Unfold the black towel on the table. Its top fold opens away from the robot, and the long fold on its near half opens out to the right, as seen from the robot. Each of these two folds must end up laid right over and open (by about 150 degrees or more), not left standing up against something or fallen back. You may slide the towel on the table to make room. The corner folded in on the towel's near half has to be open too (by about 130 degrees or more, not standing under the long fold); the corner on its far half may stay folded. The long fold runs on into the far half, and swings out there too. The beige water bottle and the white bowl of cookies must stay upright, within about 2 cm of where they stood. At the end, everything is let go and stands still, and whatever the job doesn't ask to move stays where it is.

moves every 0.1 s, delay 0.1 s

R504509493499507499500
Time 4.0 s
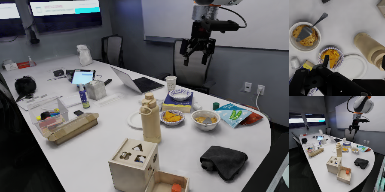C525 R545557429485599503409488459087e609451328

R509519486499514499500
R512527480498520498500
R515531476499523498500
R517530475500524498500
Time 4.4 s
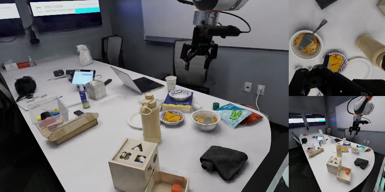C525 R547565425487599502404488474087e609451328

R519528475500525498500
R520527475501525497500
R520526475501525497500
R520526475501525497500
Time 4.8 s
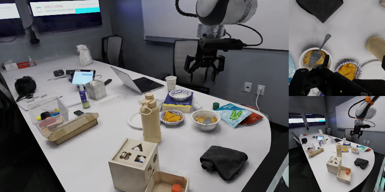C525 R551574417490599502401490498087e608452325

R521527476501525497500
R521527477501525497500
R521527477501525497500
R520527477500525497500
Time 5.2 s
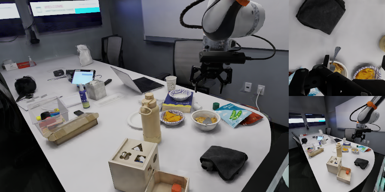C525 R555584410493600502403493522087e607452323

R520527477500525498500
R519527477500526498500
R518528477500526498500
R517528478498525497500
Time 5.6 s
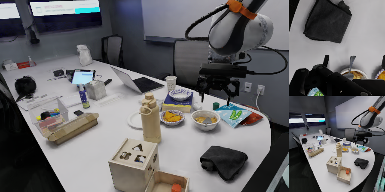C525 R560592403497600502411496545087e605452323

R516528479495524495500
R511520487496518496500
R509519489495516496500
R508518491495515496500
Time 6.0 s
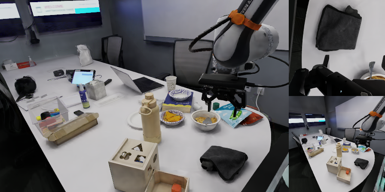C525 R564598397501600498420502560087e603451324

R508518490495515496500
R506513494496511497500
R505511495497509497500
R504509497497509497500
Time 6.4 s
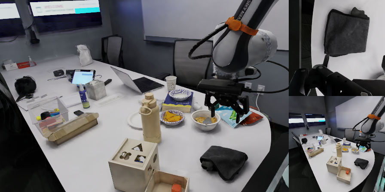C525 R566603393504600493428508569087e600451328

R503509497498509497500
R503509498498508497500
R503509498497507497500
R503508499497507497500
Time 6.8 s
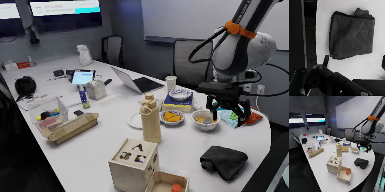C525 R567606391506599490433512573087e598451331

R503507500498507498500
R502505502499505498500
R501503504499503499500
R500501505
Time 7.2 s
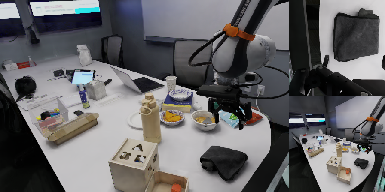C525 R568607389507599487436514576087e597451333

R499500506
R499500506
R499500506
R499500505
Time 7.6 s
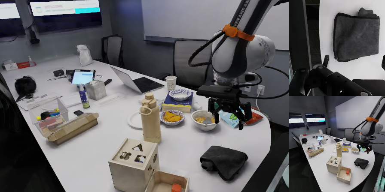C525 R568608390507599487437514576087e597451334

R500500503
hold
hold
hold
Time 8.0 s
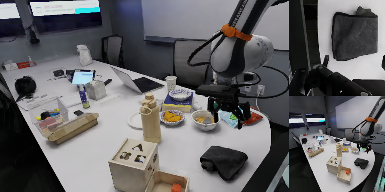C525 R568608391507599487438515577087e596451335

hold
hold
R500511490499500499460
R499523481499500498460
R499534473498500497460
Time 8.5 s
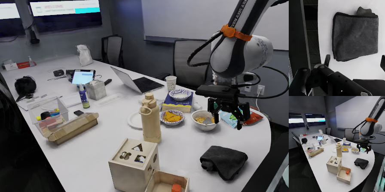C525 R568609390508599486438516577074e595452337

R500541468498500496460
R500544465498501496470
R500542467498501497479
R499533475498501499490
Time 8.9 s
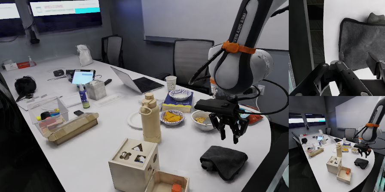C525 R568620381513598485439520576034e590454348

R499529478
R500524483499501500500
R500521485
R499518486499501499500
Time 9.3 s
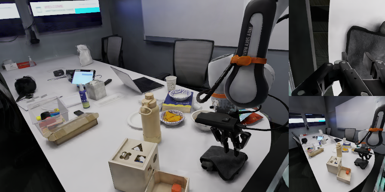C525 R568627375514598484439522577034e587457360

R497516489
R497513492
R497512494
R498511494
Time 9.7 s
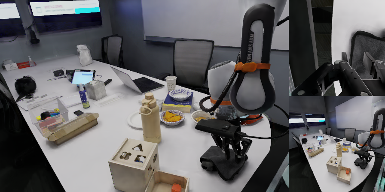C525 R567631372515597482440523577034e583460365

R499510494501500499500
R499509494
R499507496
R498504498e495504505
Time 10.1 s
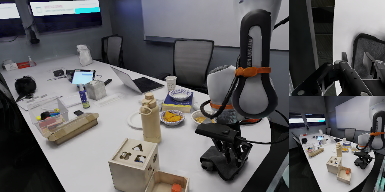C525 R567633370516597482441524577034e580462367

R499502499e498502504
hold
hold
R502500502
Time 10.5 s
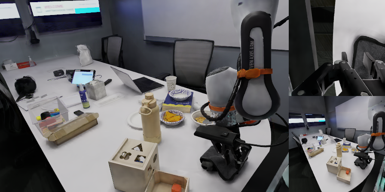C525 R567634370517597483441524577034e579463368

hold
hold
hold
R500500498
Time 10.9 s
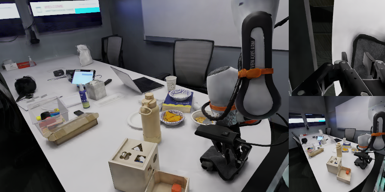C525 R567634371516597483441523577034e579463368

R500500498
R500500498
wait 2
R500511498501500501500
R500521497
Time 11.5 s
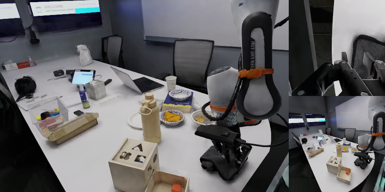C525 R567634371515597484440522577034e577464369

R500527495501500501500
R500530495
R499529499501500499500
R499524503
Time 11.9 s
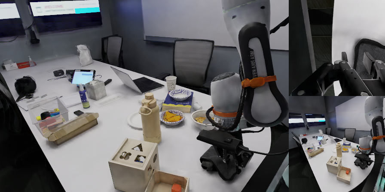C525 R567639368513598484441520578034e570469372

R498521505
R498518506502500500500
R498516506
R499515506
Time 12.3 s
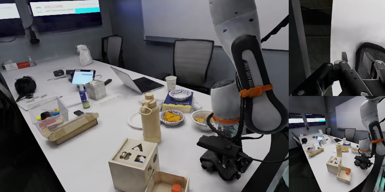C525 R567645368512598485440520578034e561476375

R499514505
R498514506
R498512506
R498509506
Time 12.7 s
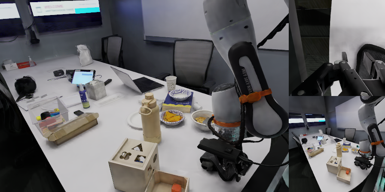C525 R567648368512598485440520578034e558479376

R498506506
R498505506502500499466
R498505506502500499466
R499505506501500499469
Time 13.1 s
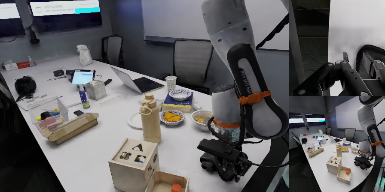C525 R567648368512598485440519578021e557480377

R499505504501500499479
R499503503500500500489
hold
hold
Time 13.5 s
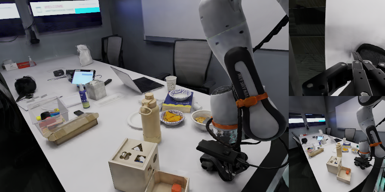C525 R567650369513598486441519578000e555482376

hold
hold
hold
hold
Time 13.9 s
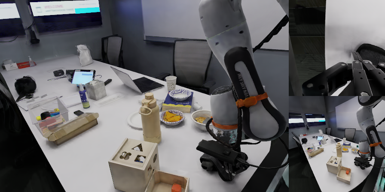C525 R567650369513598486441519578000e555482377

hold
hold
hold
hold
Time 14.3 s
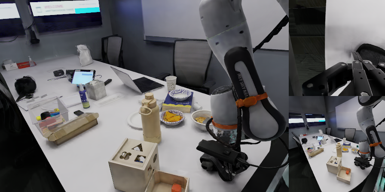C525 R567650369513598486440519578000e556482377

hold
hold
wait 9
R498485502503500502534
R496471503506500504534
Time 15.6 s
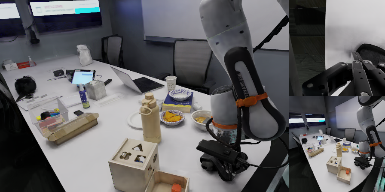C525 R567650369513598486440519578001e556481377

R496471504506500504531
R498475502505499503521
R501482497503499501512
R504487496
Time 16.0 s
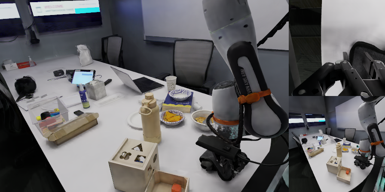C525 R565645371509599490440514579032e557477373

R505490496
R506492497
R504493497
R502495498
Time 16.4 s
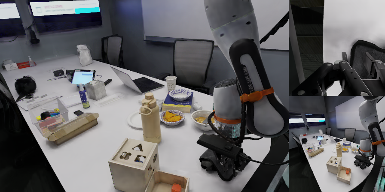C525 R566643371509599491439513578034e558476371

R501497499
hold
hold
hold
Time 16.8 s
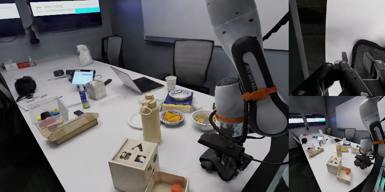C525 R566642370509599491439512579034e558474370

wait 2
R498508504501500501500
R497514506502500502500
R497518507503500502500
R499522504
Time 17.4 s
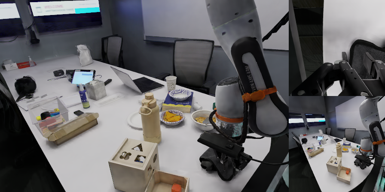C525 R565643371507600493440509579034e557476370

R500523503
R500523503
R500521503501500500500
R499520502
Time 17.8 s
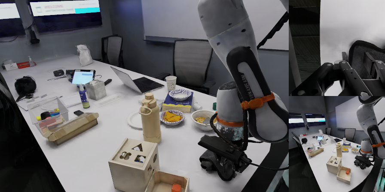C525 R566646372506600495440508579034e552481371

R499520501
R498518500
R498516499
R498516500
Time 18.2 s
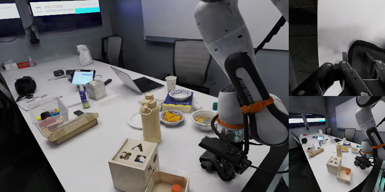C525 R566647372505600496440507580034e550484372

R498516500499499499466
R498516500499499499466
R499517499498499498469
R502517496498499498480
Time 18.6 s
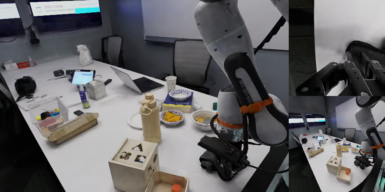C525 R565647373504600497440505580015e550484372

R504516494498499498489
R504515495498499498493
R504515495498499497493
R504515495498499497493
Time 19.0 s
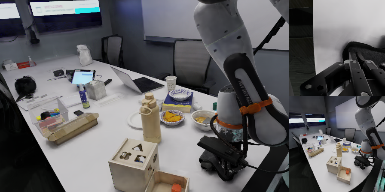C525 R564648373504600497440505580006e549484372

R504515495498499497493
R504515495498499497493
R504515495498499497493
R504515495498499497493
R504515495498499497493
R504515495498499497493
R504515495498499497493
R504515495498499497493
R504515495498499497493
R504515495498499497493
R504515495498499497493
R504515495498499497493
R504515495498499497493
R504515495498499497493
R504515495498499497494
R504515495498499497494
R504515495498499497494
R503508497
R501500499499499498494
R492496498
R483492498501499499494
R469492495502498501494
R457493493503499502495
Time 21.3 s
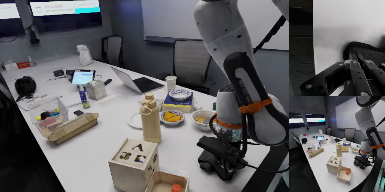C525 R563647373504600497439505579005e549483370

R450495489503500502495
R449497488502500502495
R459492491498501499495
R470486495494501495495
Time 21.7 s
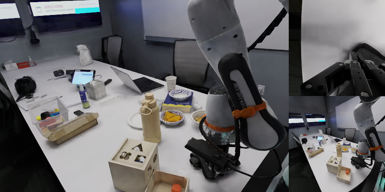C525 R550646371501600500436500577005e547480363

R481479502492502494495
R486472507492502494495
R491468512492503495495
R493468513493502494495
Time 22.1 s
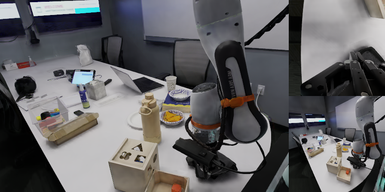C525 R543643369506600493437509577005e556474365

R493469513494501494495
R493471514494499494495
R493473514495499494495
R492475513494499494495
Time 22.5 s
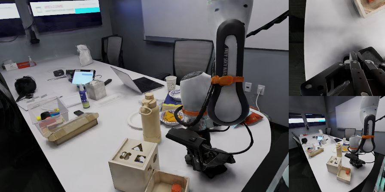C525 R540635372511598486439518577005e570467369

R491477513495500494495
R489478513495500494495
R488480514495500495495
R487481515495499495495
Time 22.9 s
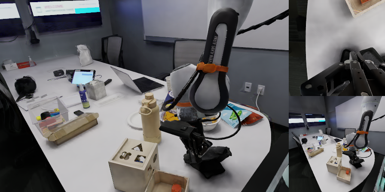C525 R537630375515597481440524576005e575464368

R487482516495500495495
R486483516495500496495
R485484517496500496495
R485485517496500496495
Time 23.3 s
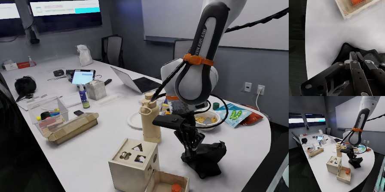C525 R533626379518596478440529575005e576463368

R484487516496500497495
R483489516496500497495
R482492516496500498495
R481495516496501498495
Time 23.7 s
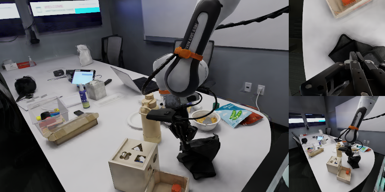C525 R528622385521595477440531574005e576464368

R485498511496501498495
R486500510497501499495
R487501509497500499495
R488501509
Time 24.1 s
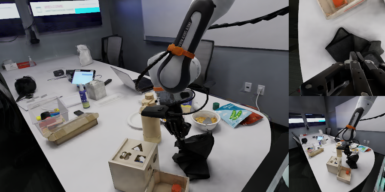C525 R524621388520595476441532574005e575465370

R491500507
R492501507
R493501507499500498495
R493502508
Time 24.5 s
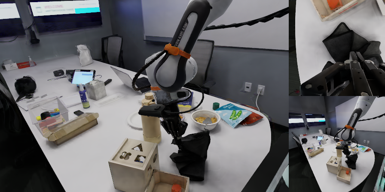C525 R521621390520595475441532574005e575466372

R493502509500500499495
R493502509
R495502508
R497502506
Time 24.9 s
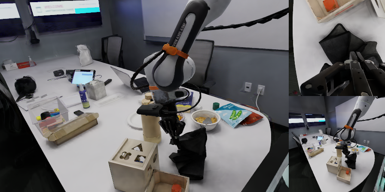C525 R519621391519595475441531574005e574467373

R499502505
R500502505
R500501505
R500501505
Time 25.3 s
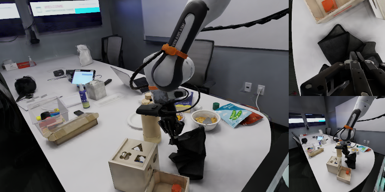C525 R519621391518595475441531574005e574468373

R501501504
R501501503
hold
hold
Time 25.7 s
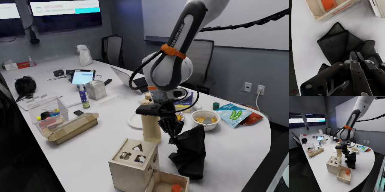C525 R519622393520595475440533573005e574468374

hold
hold
hold
hold
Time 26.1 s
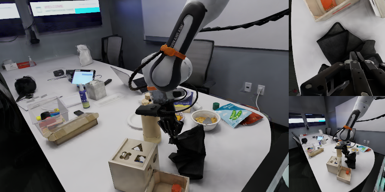C525 R519622392521595475441533574005e573468374

hold
R504499497500494500495
R508499494500488500495
R511499491500483500495
R513499488500480500495
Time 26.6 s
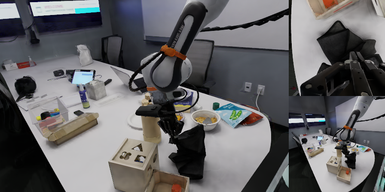C525 R519622392523594477436533570005e573468374

R515498486499479501495
R516497486499479501495
R517495486499478501495
R517494486500478501495
